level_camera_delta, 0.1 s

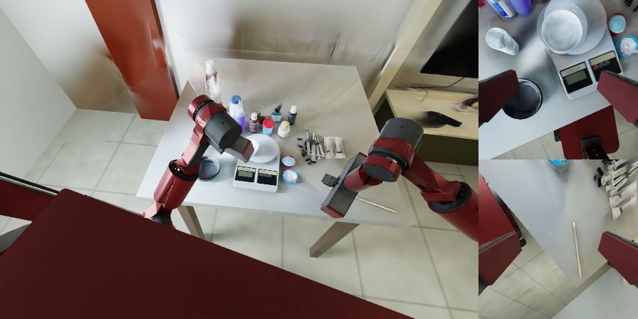R 284 604 312, 12 94 32, 57 -33 75, 92. L -17 586 444, 20 93 31, 86 -1 -51, 92. Base. Head 19 54. Camera 710, 0 81 58, 100 -1 0

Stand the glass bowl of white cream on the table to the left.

R500500500500500500499 L500500500500500500500 B510498499 E500500
